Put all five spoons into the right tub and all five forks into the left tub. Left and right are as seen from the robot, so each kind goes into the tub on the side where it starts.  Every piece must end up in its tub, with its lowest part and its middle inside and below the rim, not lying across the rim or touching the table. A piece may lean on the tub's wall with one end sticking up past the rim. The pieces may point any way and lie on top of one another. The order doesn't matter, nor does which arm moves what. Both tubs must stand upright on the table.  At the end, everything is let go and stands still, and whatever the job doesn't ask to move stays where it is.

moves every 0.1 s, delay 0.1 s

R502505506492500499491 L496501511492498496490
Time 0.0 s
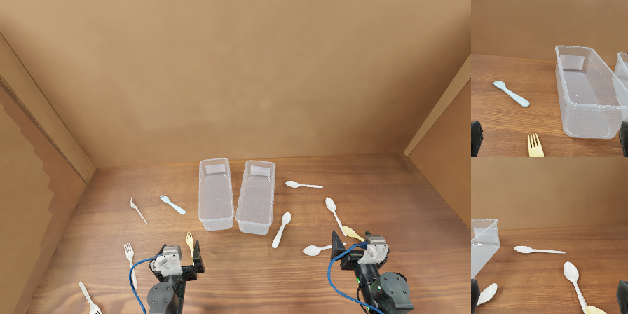C545 R580660329499507600600504501095 L452663324494511599599491506095

R504510512485500499491 L491502522485497492490
R508514522472499498476 L484499539473492486476
R509506530467498496480 L479486552470488482480
R509507536462496496471 L477483563469484480472
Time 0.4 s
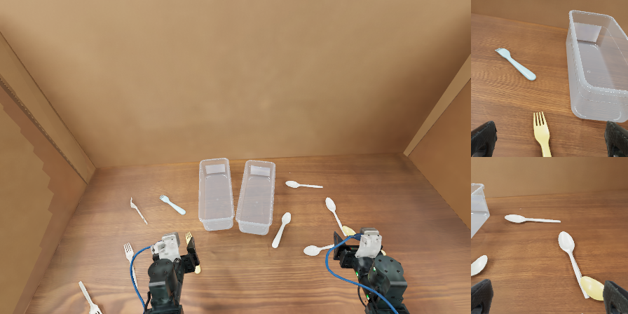C545 R582670333501534594600503498072 L448670331491539592598485516071

R509510539461494496480 L474488566470479481480
R512509542462494496475 L472496568472476485481
R513509545463493496484 L469500570475473488490
R515510551466493497492 L467512570477473492500
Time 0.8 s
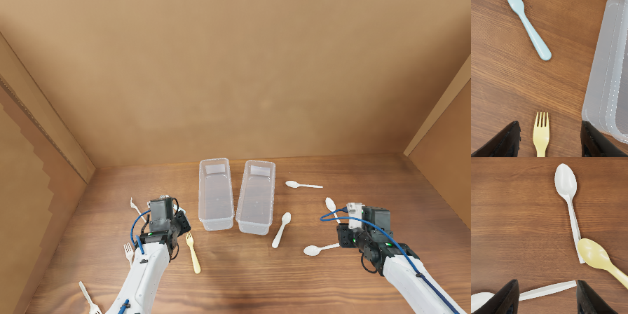C545 R585680343499581559600499502036 L441674351489578561588480542040

R518514556467493497500 L466522570479473495500
R519517556469493498500 L467529568481474498500
R520518554471494498500 L468531566483475500500
R518512545480495498500 L473523554488479502500
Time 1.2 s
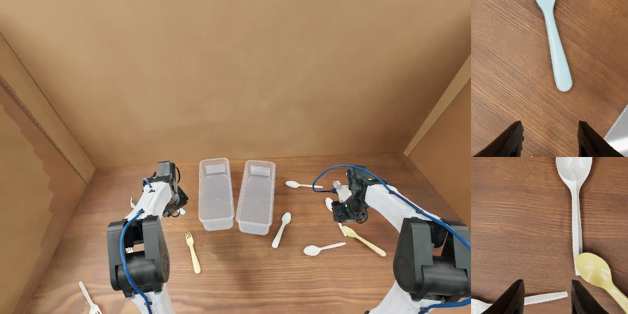C545 R588688357497599515600502509032 L433686370484595528574492567038

R516508537487496497500 L477515544494483504500
R511500522495497497500 L483502527499488504500
R509497515 L487495517503492504500
R506496507 L491493509503495503500
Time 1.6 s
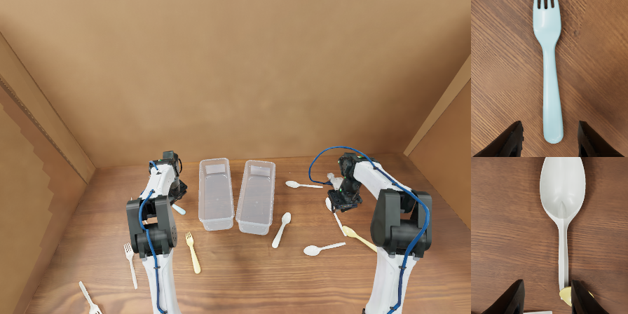C545 R590693367498600497599503512032 L428693382481597514563501578038

R505496505 L492494506502497502500
R505497505 L493494506502498502500
R505497505 L493495506502498502500
R504498504 L494498505
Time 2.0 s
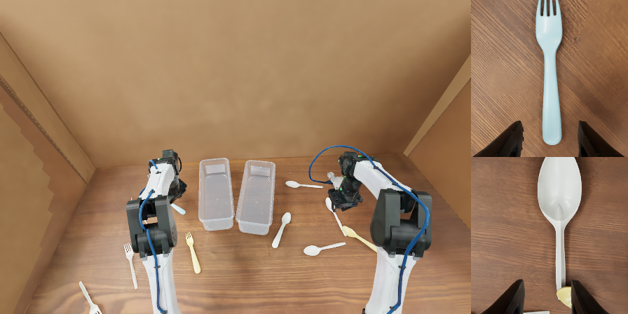C545 R591692368499600498599502513032 L427692382479597515561501579038

R503500502 L496500502
R502501500 L498502501
hold
hold
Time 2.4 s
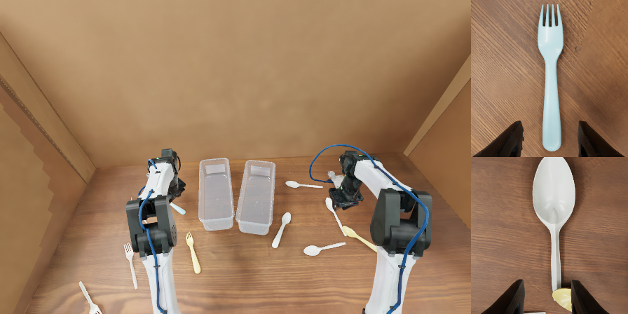C545 R592692369499600498599501513032 L426692383478596515560501580038

hold
hold
R504512496499498501500 L498510499
R507524491499495501500 L496521499
R506533489498495501500 L496530498
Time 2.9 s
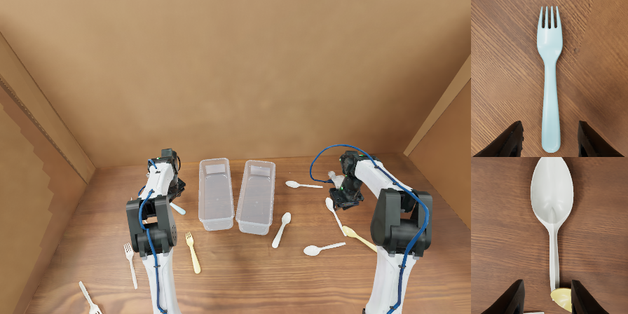C545 R593692369499600499599501514032 L425692384477596517560500580038

R501535488497496501500 L498538493496500499500
R497529492498498501500 L499536493496500499500
R497524493498499501500 L500530494497501499500
R497520493497499501500 L500523494
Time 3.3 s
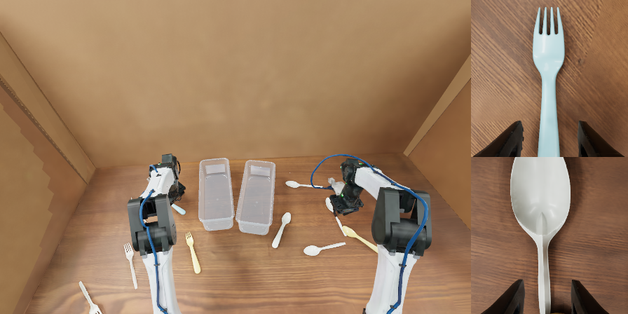C545 R595701368499600499599501517032 L423700385477596517559500581038

R496518494 L501520494
R497517494 L501519494497501499500
R497516494 L501519494497501499500
R497515494 L501519494497501499500
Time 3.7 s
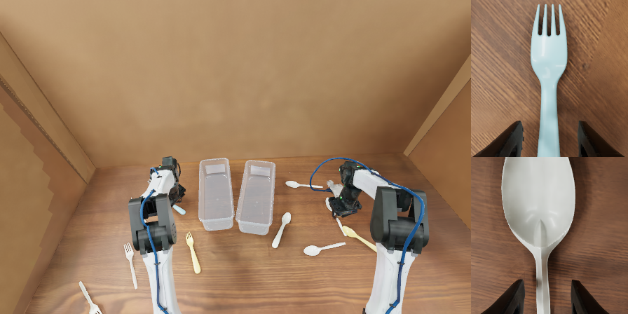C545 R595705368499600498599501517032 L423703386477596517559500581038

R497514493 L502517494
R496514493 L502517493
R496514493 L502517493
R497512493 L502515492497501499500
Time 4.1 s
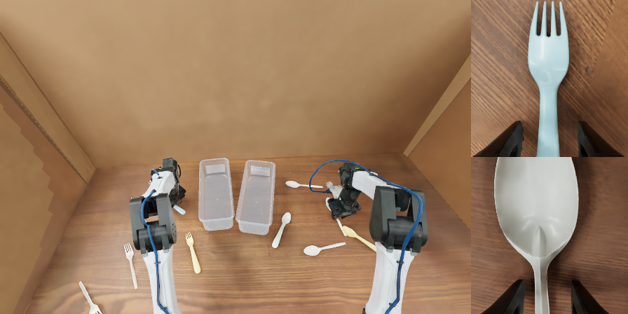C545 R595707368499600498598501517032 L423706386477596517559500581038

R497511493 L503513492497501499500
R497511493 L503512493497501499500
R496511493 L502511493
R496511493 L502511493
R497511493 L502511493
R496511493 L502511493
R496511493 L502511493
R496511493498500501468 L502511493497501499462
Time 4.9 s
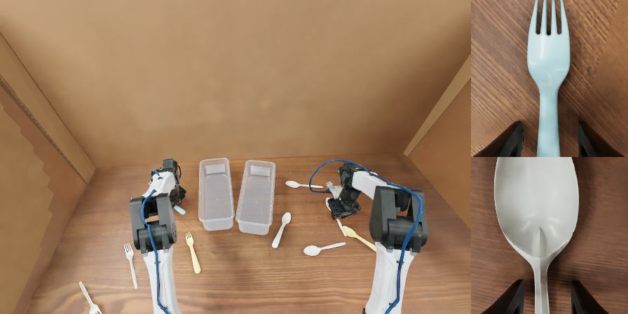C545 R595707368499600498598501517032 L423707386477596517559500581038

R496511493498500501468 L502510493498501500462
R497511492498500501490 L504510493498502498487
R497511491498500501493 L505510492497502498488
R497511491498500501493 L505510492497502498488
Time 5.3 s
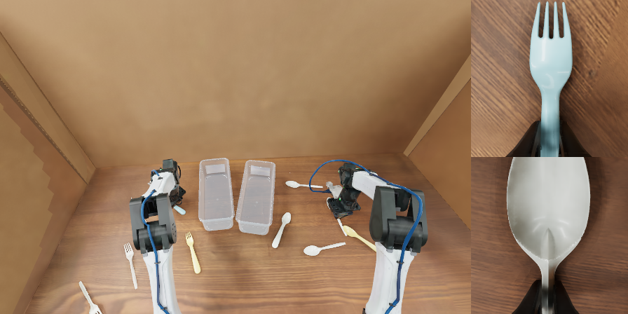C545 R594707368499600499598501517007 L422706386476596517558500581012

R497511491497500501493 L504510492497502498488
R497511491497500501493 L504510492497502498490
R497511491 L505510492497502498490
R497511491497500501493 L505510492497502498490
R497511491497500501493 L504510492497502498490
R497491496498500501493 L504493495498501499490
R497471500500500500493 L504477497500501500490
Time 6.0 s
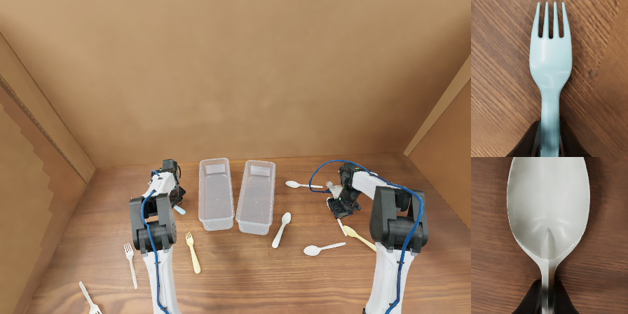C545 R594707368499600499598501517007 L422706386476595518558500581012

R483447505503502500493 L510455498
R471427515508504499493 L516434499503502500490
R455416518512506498493 L523417507509509501490
R442412522515507498493 L532404515516518501490
